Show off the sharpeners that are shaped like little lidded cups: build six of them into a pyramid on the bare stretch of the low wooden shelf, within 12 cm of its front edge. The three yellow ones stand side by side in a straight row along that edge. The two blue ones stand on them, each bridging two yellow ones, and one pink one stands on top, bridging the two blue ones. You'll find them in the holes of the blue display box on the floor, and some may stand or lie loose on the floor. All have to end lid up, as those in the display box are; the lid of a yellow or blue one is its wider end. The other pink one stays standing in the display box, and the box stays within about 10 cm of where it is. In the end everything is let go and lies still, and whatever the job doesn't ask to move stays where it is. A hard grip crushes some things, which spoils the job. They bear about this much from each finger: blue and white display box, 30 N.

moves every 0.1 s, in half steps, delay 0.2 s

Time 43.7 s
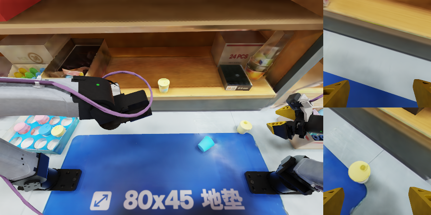C553 R603612315447559561573494569072 L456609322482576563594495533072

R470516473501482514500 L388512490511462515500
R472504477499490514500 L386510490509462515500
R474494482497496514500 L385510487508462517500
R474494482495498516500 L411504490508472517500
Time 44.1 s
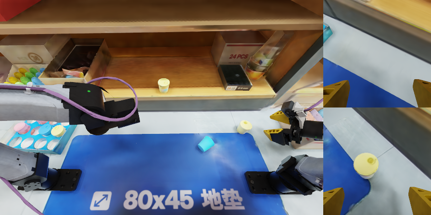C553 R602618313441559556564491577072 L442612319471574560587495548072

R474492482492500517500 L411504488506472517500
R473492483492500517500 L405506487506472519500
R475492484492500517500 L389508486506468519500
R479492488495500514500 L385508485506468521500
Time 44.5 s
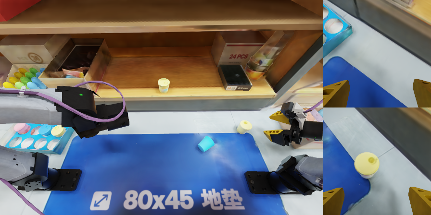C553 R601618312440558555562490578072 L431614317462574556579494561072

R485492493497502512500 L385508483504468520500
R490494495497502508500 L395504486504472520500
R496496500 L403502487504476520500
L415498488502480522500
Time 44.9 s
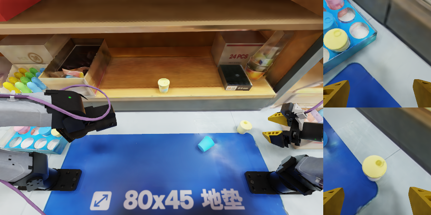C553 R599617311438557554563495578072 L418617315454573551569494572072

L425498489502484522500
L437496490500488520500
L443494491500490520500
L450494493500492518500
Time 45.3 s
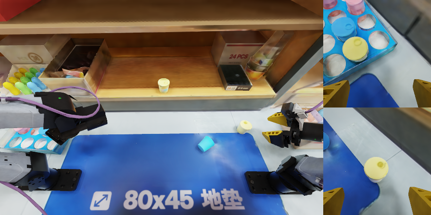C553 R598617310437556554563497578072 L407620313446571545559494580072

L456494494500496518500
L460494494500498518500
L462492497500498518500
L464494497498498518500
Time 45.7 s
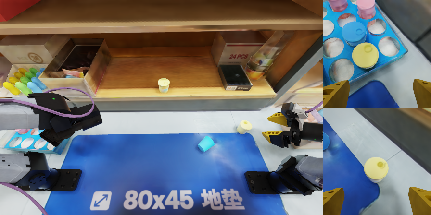C553 R598617310437556554563497578072 L401620312443570542555494583072

L466494499498498518500
L472494499498500518500
L478492500499502516500
L484492501499502516500
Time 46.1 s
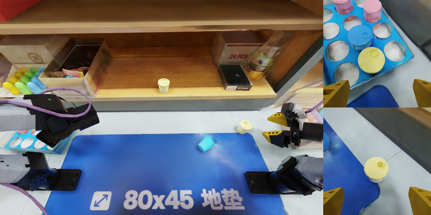C553 R598617310437556554563497577072 L398620311441570541552494585072

L484492501499502514500
L484492501499502516500
L484492501499502516500
L484494501497502514500
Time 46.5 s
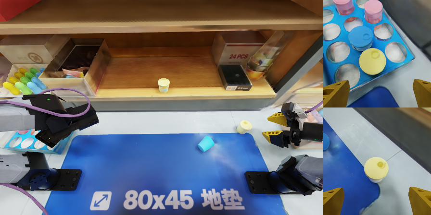C553 R598617310437556554563498577072 L398620311441569541553494585072

L486496497497502512500
L488498495495502510500
L492500495495502508500
L494500495495500506500
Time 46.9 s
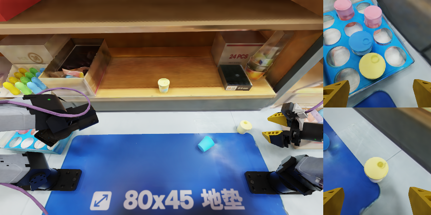C553 R598617310437556554563498577072 L397619312439567542553495585072

L496500496
L498498496
hold
hold
